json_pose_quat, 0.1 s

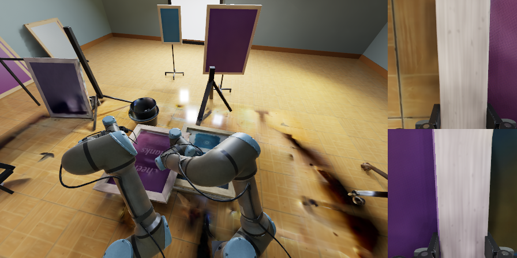R 552 56 179, 0 0 -100, -26 -96 0, 51. L 661 480 181, 1 0 -100, -25 -97 0, 51. Camera -59 -42 1145, 70 -2 -71, -1 -100 2
{"right": {"position": [0.552, 0.056, 0.179], "rotation": [0.002, -0.991, 0.133, 0.000], "gripper": 0.051}, "left": {"position": [0.661, 0.480, 0.181], "rotation": [0.000, -0.992, 0.125, -0.003], "gripper": 0.051}}

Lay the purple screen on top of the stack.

{"right": {"position": [0.555, 0.038, 0.178], "rotation": [0.001, -0.991, 0.134, 0.001], "gripper": 0.011}, "left": {"position": [0.663, 0.464, 0.181], "rotation": [0.001, -0.992, 0.125, -0.003], "gripper": 0.011}}
